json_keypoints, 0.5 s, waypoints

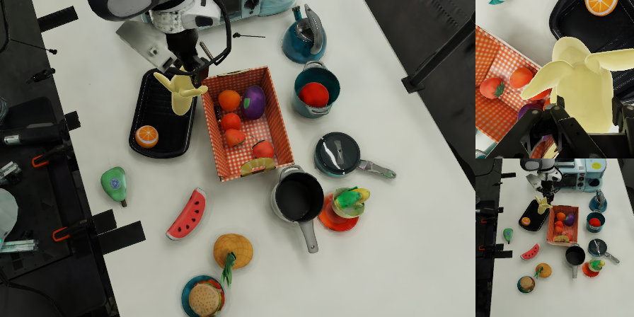R 567 69 172, -4 -22 -97, -38 90 -19, 50. Camera 499 -375 963, 12 27 -95, 92 -39 0
{"arm": {"points": [572.0, 96.3, 288.6, 580.9, 37.6, 178.5, 553.9, 101.0, 165.0]}}

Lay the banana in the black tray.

{"arm": {"points": [545.0, 154.6, 233.6, 531.6, 116.2, 119.7, 512.3, 140.0, 118.1]}}
